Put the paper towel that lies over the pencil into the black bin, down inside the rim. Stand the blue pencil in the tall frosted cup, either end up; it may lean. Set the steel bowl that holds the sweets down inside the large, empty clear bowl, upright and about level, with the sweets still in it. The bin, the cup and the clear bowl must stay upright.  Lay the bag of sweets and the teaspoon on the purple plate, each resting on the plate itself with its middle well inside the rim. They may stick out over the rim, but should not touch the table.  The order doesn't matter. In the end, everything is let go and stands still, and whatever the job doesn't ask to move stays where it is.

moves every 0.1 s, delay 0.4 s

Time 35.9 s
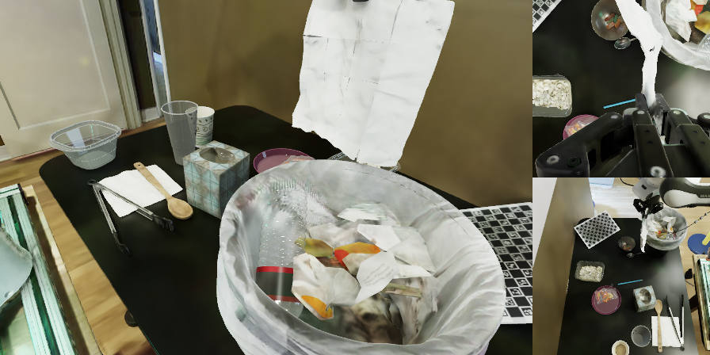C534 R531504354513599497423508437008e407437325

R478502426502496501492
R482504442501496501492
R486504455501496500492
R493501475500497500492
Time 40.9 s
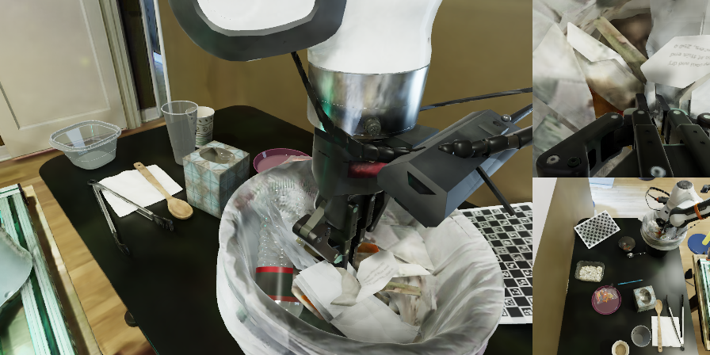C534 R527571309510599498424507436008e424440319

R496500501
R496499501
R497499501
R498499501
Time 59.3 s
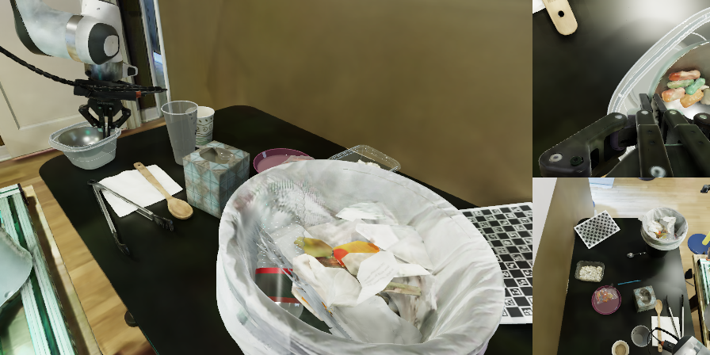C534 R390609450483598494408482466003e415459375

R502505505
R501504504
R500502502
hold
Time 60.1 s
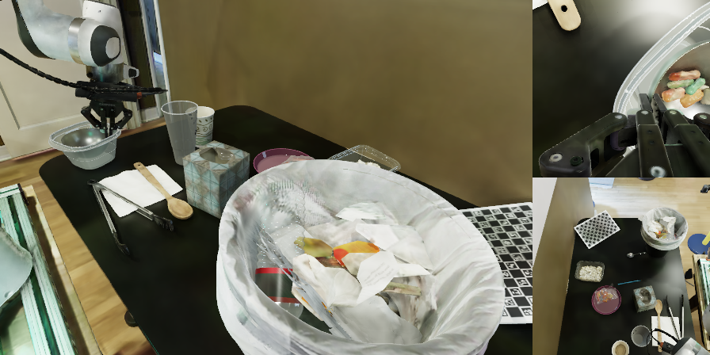C534 R391610451484599494407483467003e415460377

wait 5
R500499499500500500514
R500499499500500500508
R500499499500500500507
hold
hold
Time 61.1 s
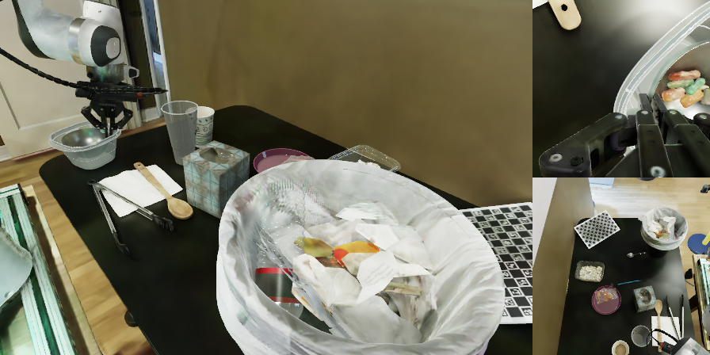C534 R391610451484599494407483467008e415460377

hold
hold
hold
hold
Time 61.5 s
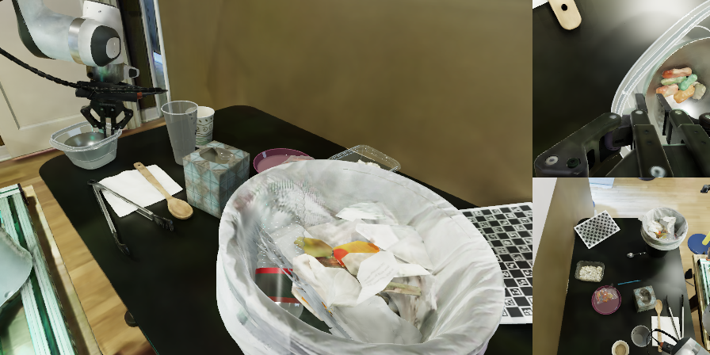C534 R391610452485599494407484467011e415459376

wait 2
R500487498
R500474498
R505458495499503500500
R509446490498506501500
R529446475495517500500
R546450462493526500500
R562459450490536499500
R570466444489542499500
R572472443488547498500
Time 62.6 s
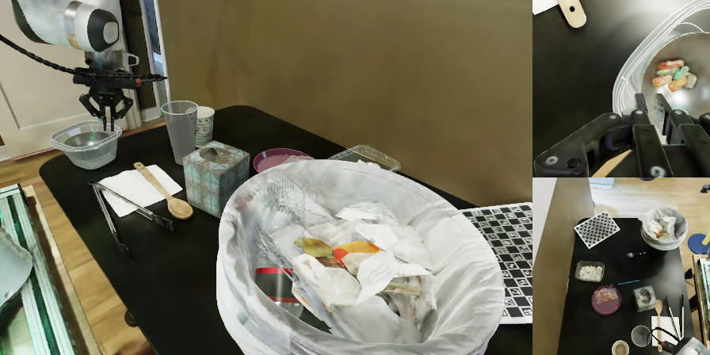C534 R394598452485599495405484472011e414454369

R570475444488550497500
R564479448488552496500
R560481451487552496500
R556485455487553496500
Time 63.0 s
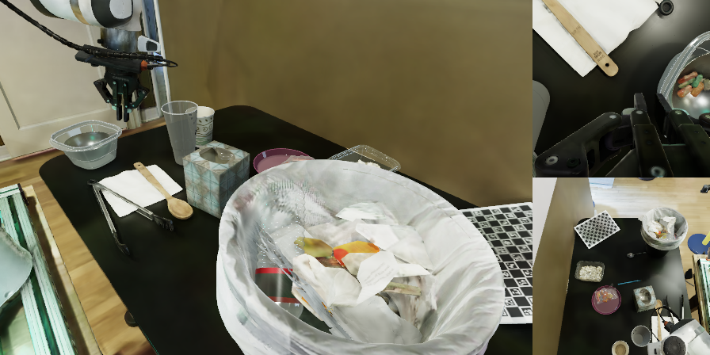C534 R418587436485598491403486519011e413445355

R556488457487552496500
R556492459487552495500
R557495459486552494500
R556498460486552493500
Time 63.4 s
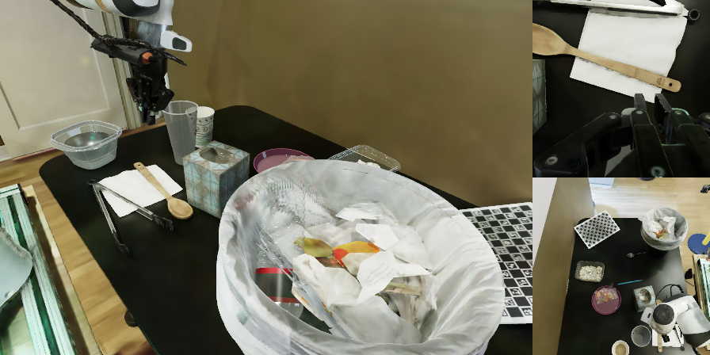C534 R438582422484598487426497567011e413441346

R556500462486551492500
R557502464486551492500
R558503466485551492500
R559506467485551492500
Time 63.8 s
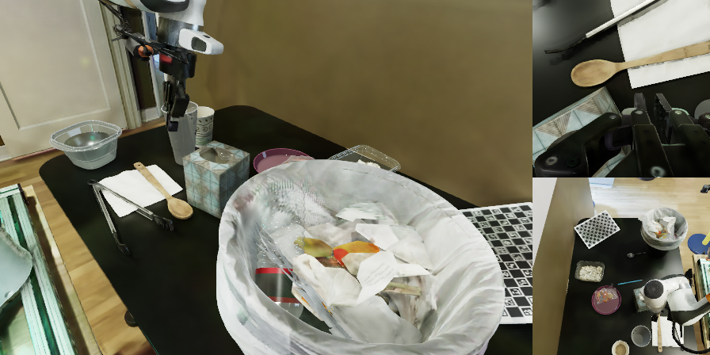C534 R454581410483597484465509593011e415441343

R560510468485551492500
R562513468484551491500
R563516467484551491500
R565518467484551490500
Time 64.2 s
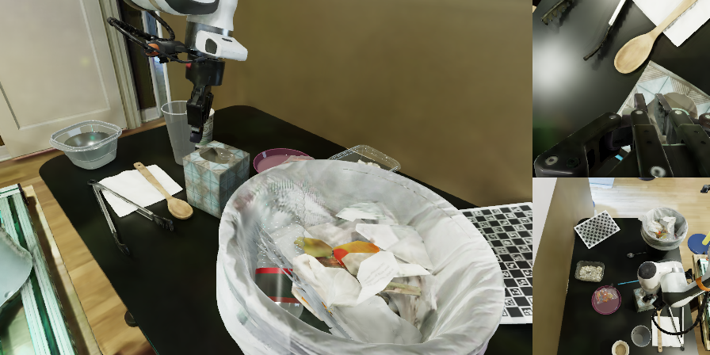C534 R473581396483597480524523594011e420441342

R566519466484551490500
R568520465484550489500
R570522464483550489500
R574524462483550488500
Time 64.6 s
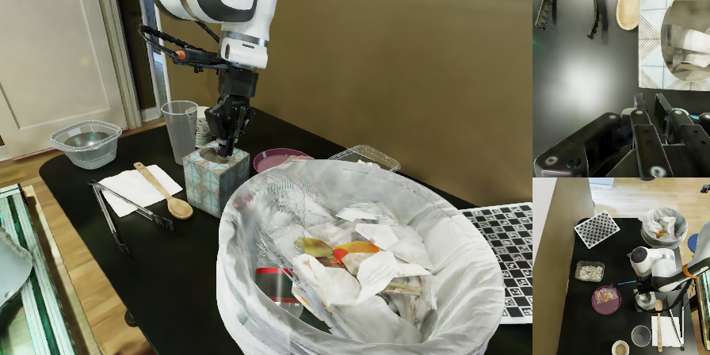C534 R490584385483596477571529565011e427445344

R577526460483550488500
R581529457483548488500
R583531456484546488500
R580532460486541489500
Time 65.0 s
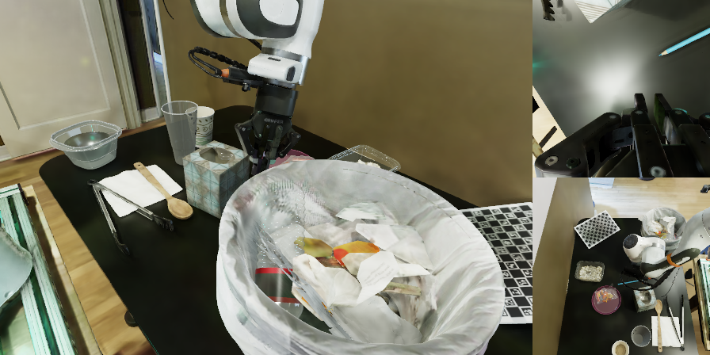C534 R507587374482595473594524523011e436450348

R576533464488536491500
R563530474491527494500
R551526483494520496500
R533520495496512498500
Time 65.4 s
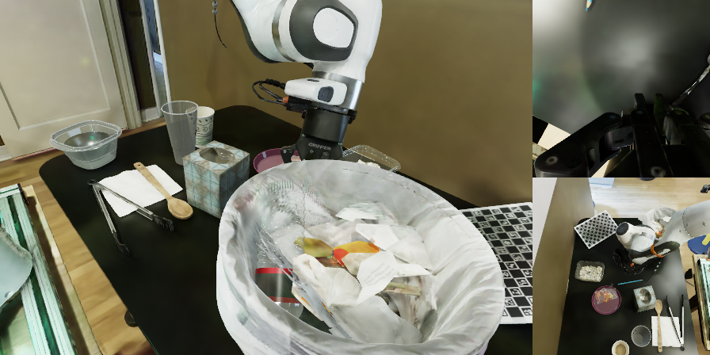C534 R529593358482593468596509473011e448460352

R519513503498506500500
R509509508500503501500
R505506509
R503505508
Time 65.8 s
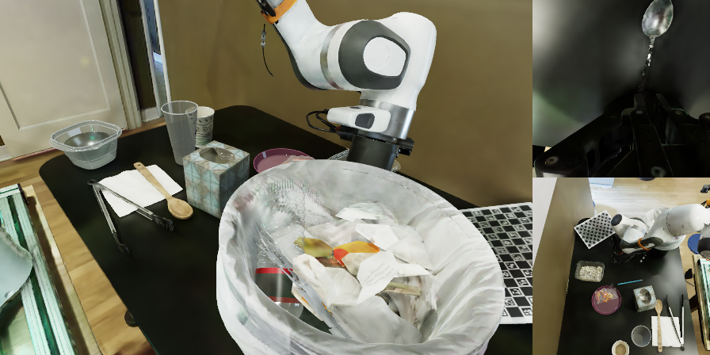C534 R545599348481592464587498450011e457471355

R502505507
R502506506
R502506503
R501504501
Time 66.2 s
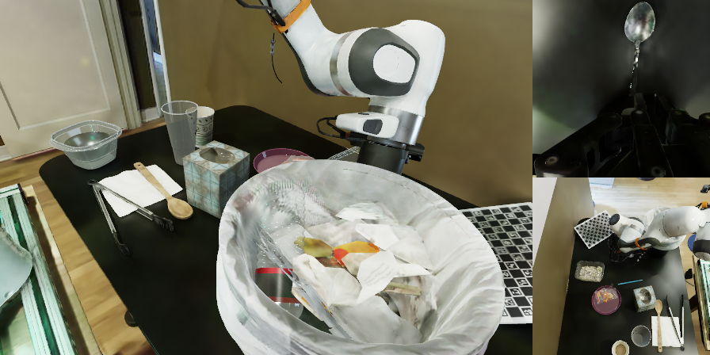C534 R546600349481592465586498449011e459474356

hold
hold
R500497499
R500497499
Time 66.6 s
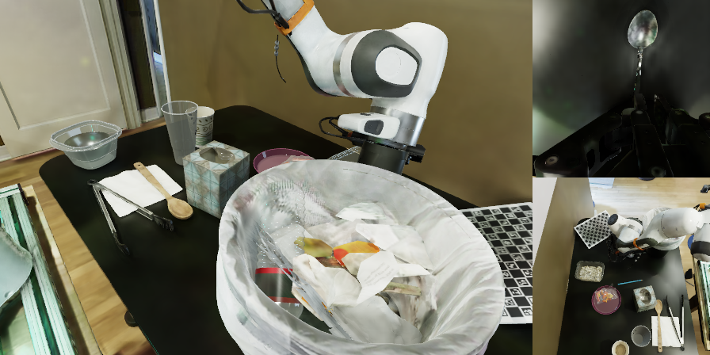C534 R547601351479591465585499448011e460475356

R499498500
R498499500
R498499500
R498499500
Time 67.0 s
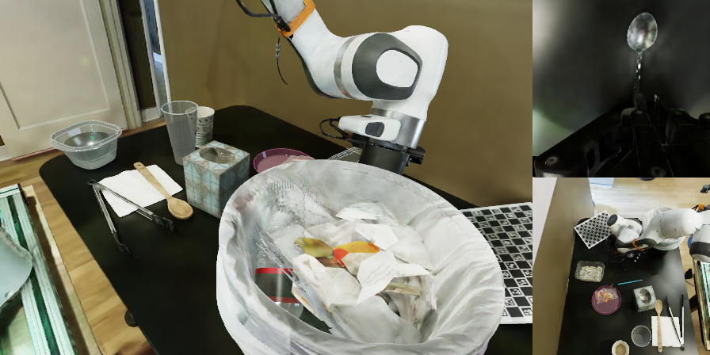C534 R547602350479591465586499448011e461476356

R498499500
R498499500
R498512499500500501528
R497525498500499501528
R496540495500499501525
R496551492500499500516
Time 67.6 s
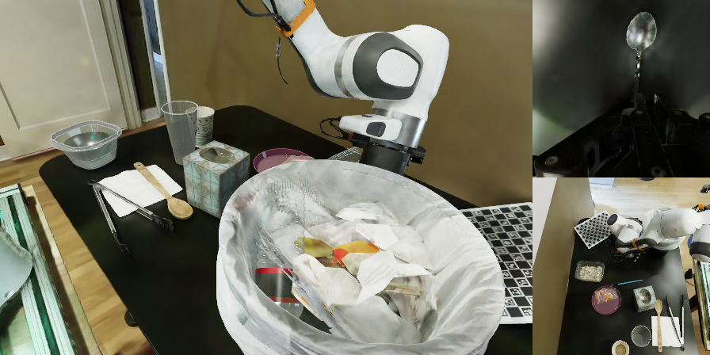C534 R547601350479591465586500449011e461477357

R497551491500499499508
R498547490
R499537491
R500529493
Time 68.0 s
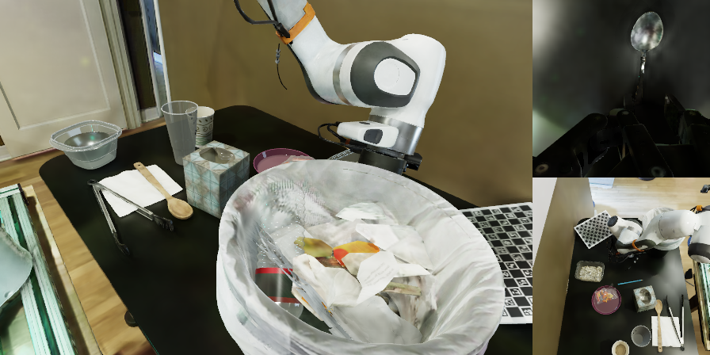C534 R545609349478591464586501449038e462480358

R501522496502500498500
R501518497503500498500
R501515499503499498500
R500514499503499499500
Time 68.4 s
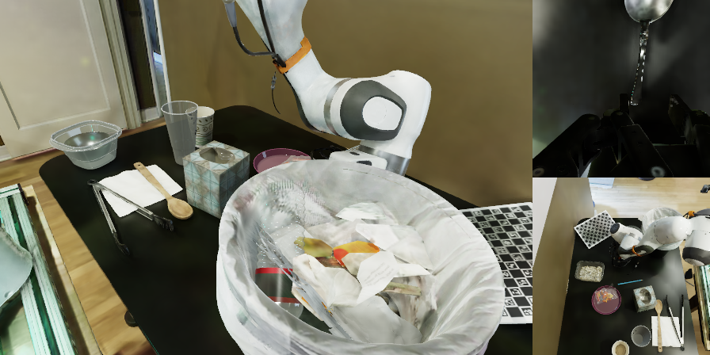C534 R544619346478590463586500449038e464485359

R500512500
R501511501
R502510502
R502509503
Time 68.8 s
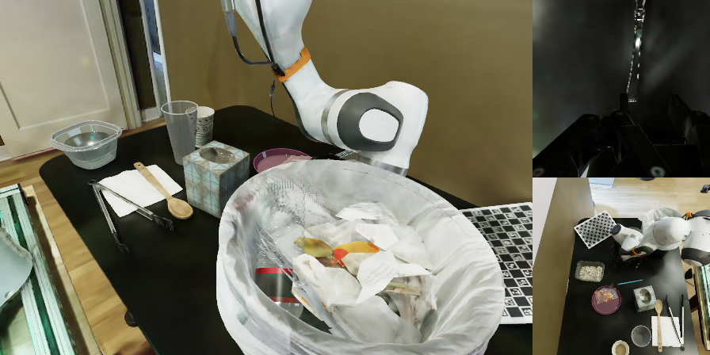C534 R543621344478590463586500450038e465486359

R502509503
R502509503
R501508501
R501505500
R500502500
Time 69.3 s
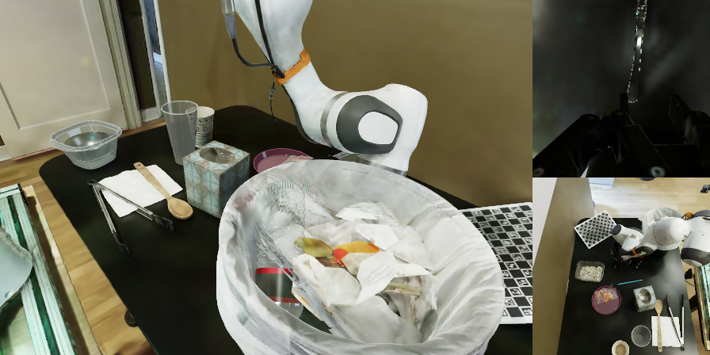C534 R543622345478590463587500450038e465486358

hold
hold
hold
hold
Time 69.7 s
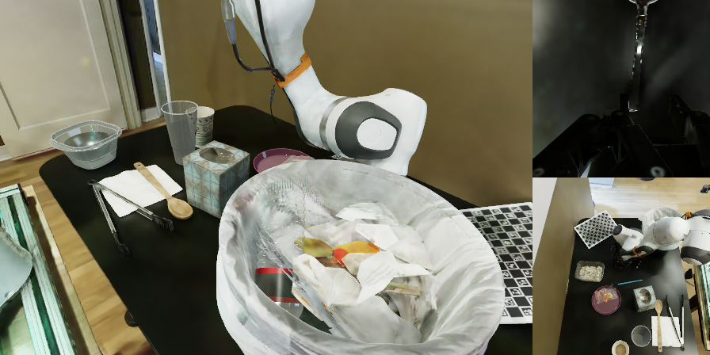C534 R544624345479591465586501450038e466487358

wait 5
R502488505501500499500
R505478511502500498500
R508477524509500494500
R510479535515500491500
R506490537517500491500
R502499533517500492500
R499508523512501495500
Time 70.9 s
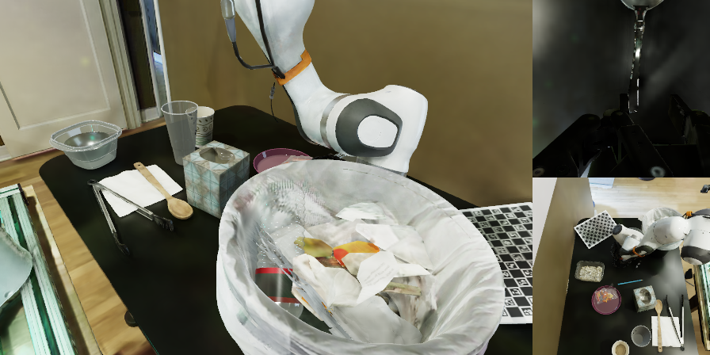C534 R546621347482593467587500450038e465485357

R498513514508501498500
R498514508505501500500
R499513506503501500500
R500513504
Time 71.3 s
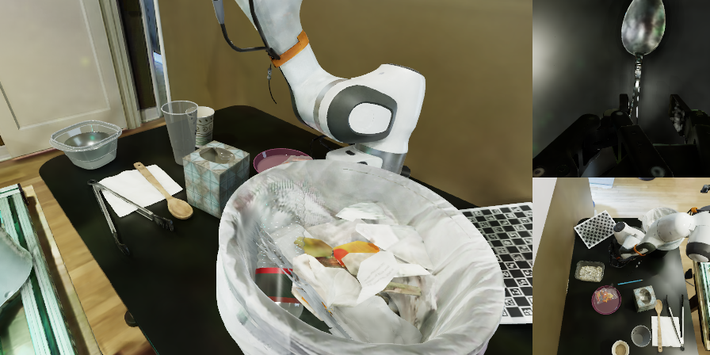C534 R549620358491598481587498452038e464480356

R501513502
R501512502
R501510501
R502508501
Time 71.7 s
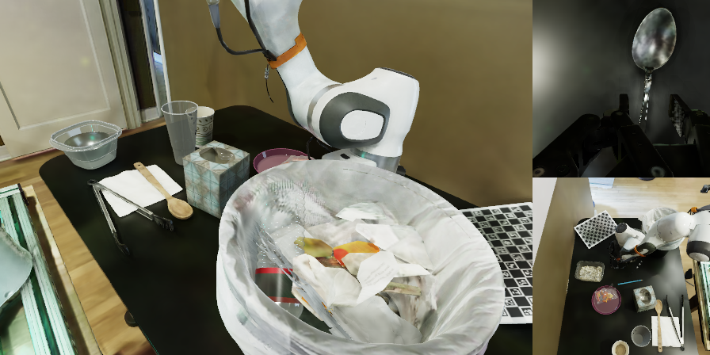C534 R548621360492598483588499452038e464480355

R502507502
R502506502
R502506502
R502506501
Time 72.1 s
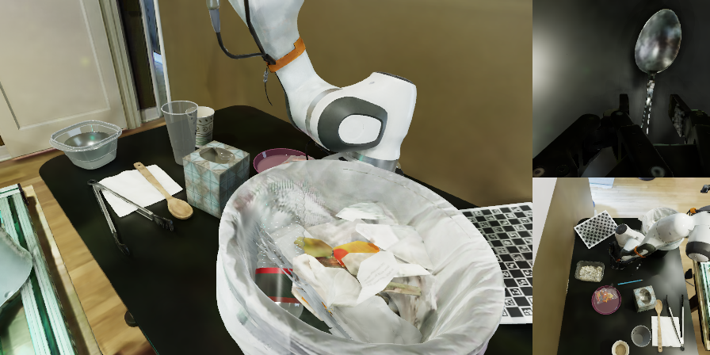C534 R548623360492598483588499452038e464481356

R503504501
R503503501
R503501501
R502500501
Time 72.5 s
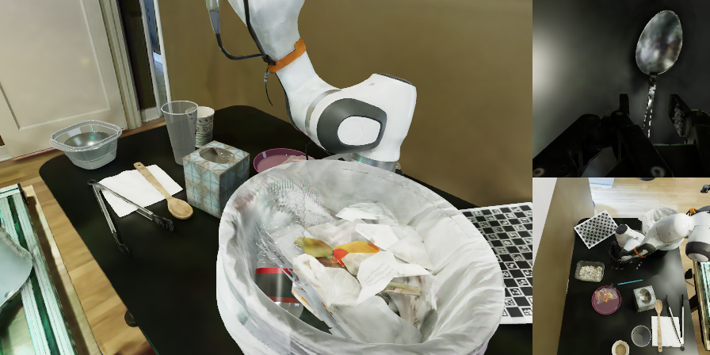C534 R548624360491598484587499451038e464482356

hold
hold
hold
hold
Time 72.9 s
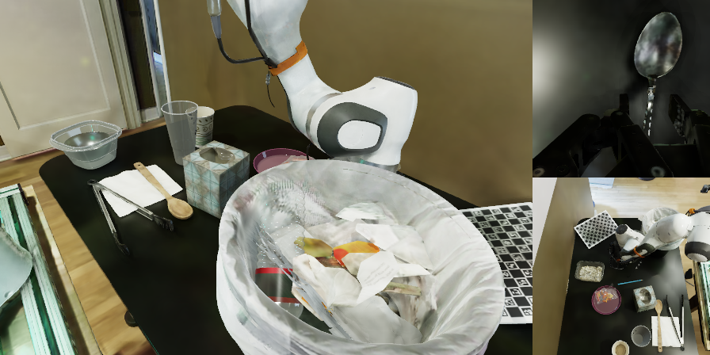C534 R548625360492598484587500451038e465482355

hold
R499499500500500501462
R499499500500500501462
R499499500500500501465
R499499500500500501474
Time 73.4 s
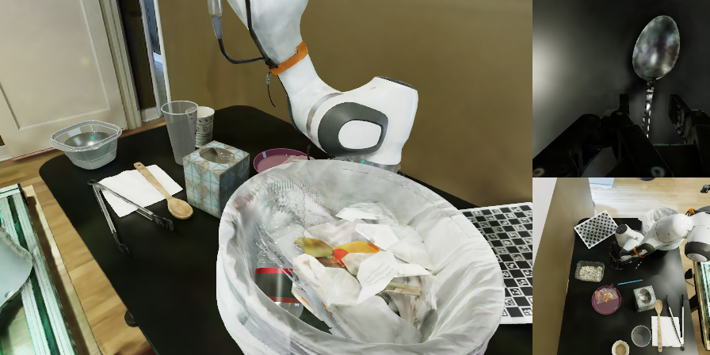C534 R549625360492598484587499451038e465483355

R499500500500500501482
R499500500500500501491
hold
hold
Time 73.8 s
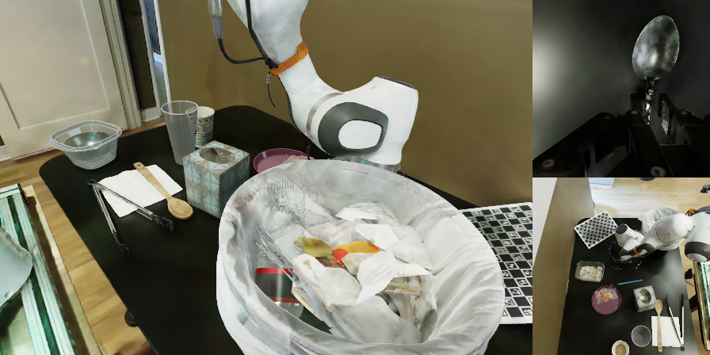C534 R549625360492598484587500451007e465483355

hold
hold
hold
hold
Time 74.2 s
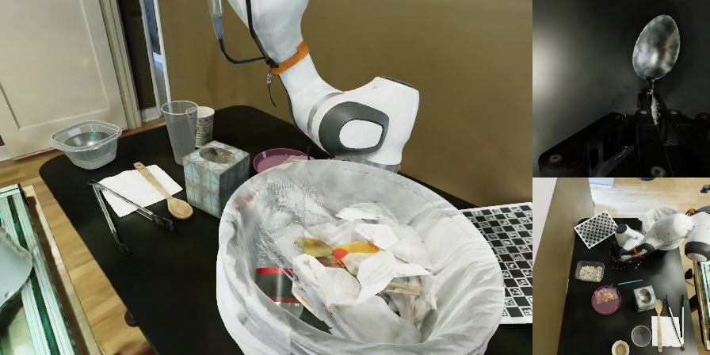C534 R548624360491598484587500451005e465482355

hold
R501487501
R502475503
R498461515
R493449525499499500496
R481449546498498500496
R470453563496497500496
R461464574494496500496
R456474577492496500496
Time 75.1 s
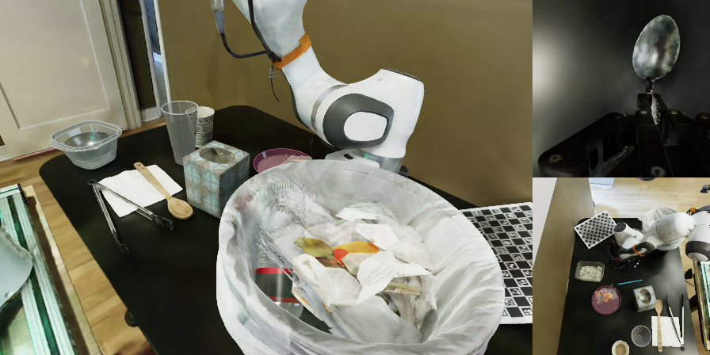C534 R549617365490599486588502452005e462479357

R456481576491496500496
R459485574491496499496
R463488573491496499496
R465491573491496499496
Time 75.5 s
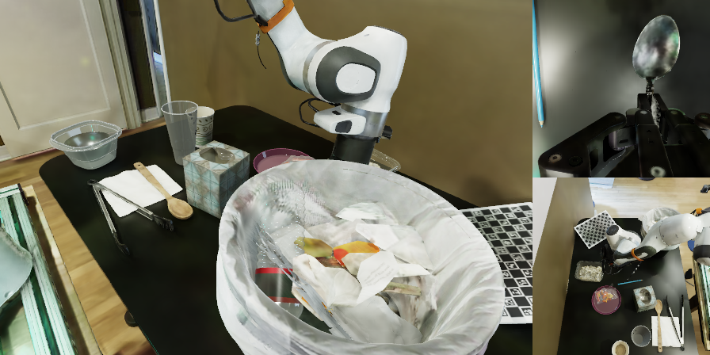C534 R540607386489598484590503457005e456475362

R468495575491496499496
R469498576491497498496
R473501574492497498496e484540539
R475503571493498497496e485546538
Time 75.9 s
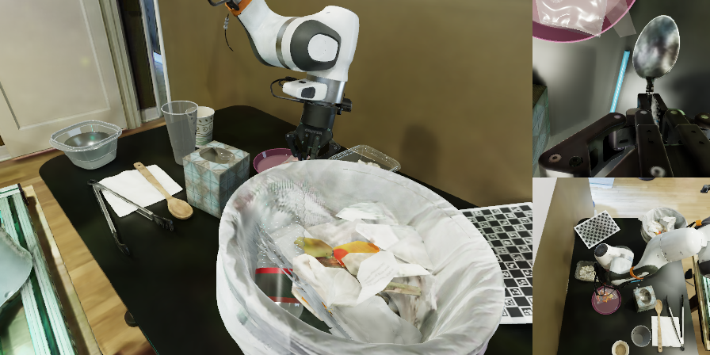C534 R524603414487597478593504463005e448476372

R483504558494499497496
R489504546495500496496
R499503527496502496496
R506502513497503496496
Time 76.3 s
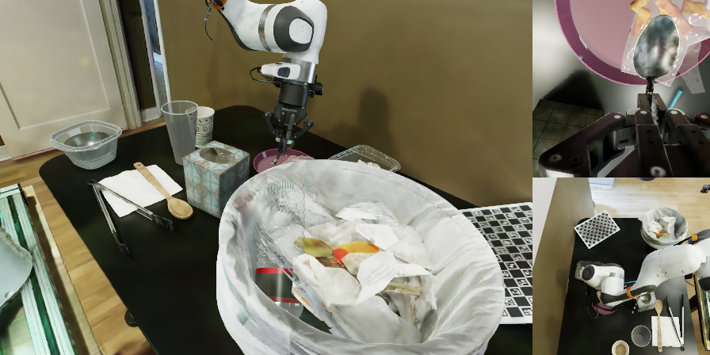C534 R512602437486595473595504468005e444483380

R509501504498503496496
R508500500498503496496
R506499500498503497496
R504499500498503497496
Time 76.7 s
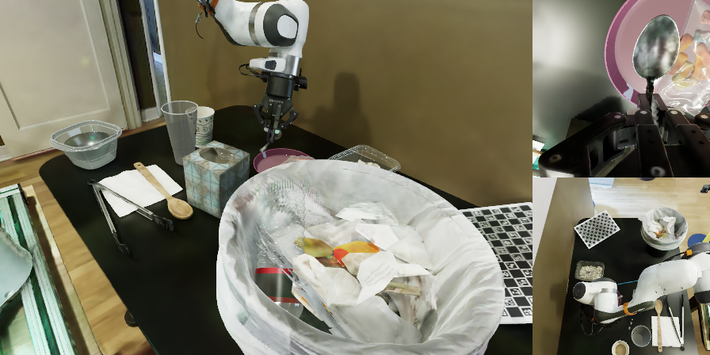C534 R509603446487595470595503470005e442490385

R503499501498502497496
R502500501499502498496
hold
hold
